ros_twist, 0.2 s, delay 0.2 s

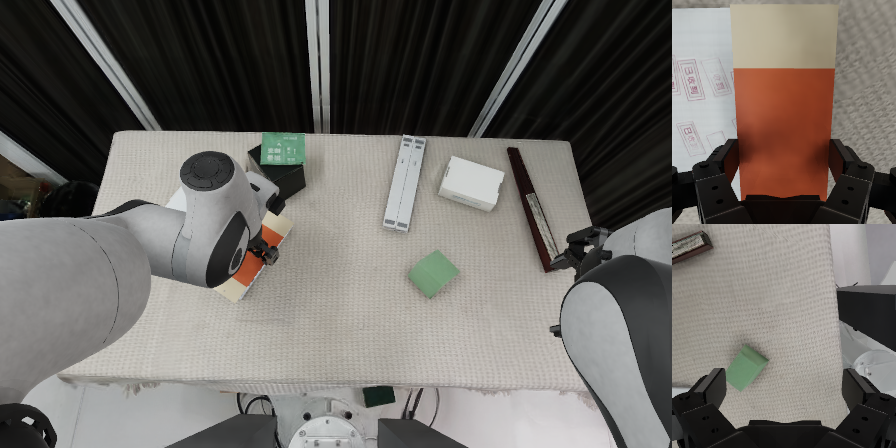R 322 -314 323, 0 0 -100, -98 18 0, 85. L 450 165 77, -2 0 -100, -51 -86 1, 65. Camera 215 -2 854, 36 0 -93, 3 -100 2

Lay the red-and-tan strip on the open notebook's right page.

right_twist: {linear: {x: 0.000, y: 0.000, z: 0.000}, angular: {x: 0.00, y: 0.00, z: 0.00}}
right_gripper: {position: 0.085}
left_twist: {linear: {x: 0.002, y: -0.015, z: 0.003}, angular: {x: 0.00, y: 0.02, z: 0.01}}
left_gripper: {position: 0.050}
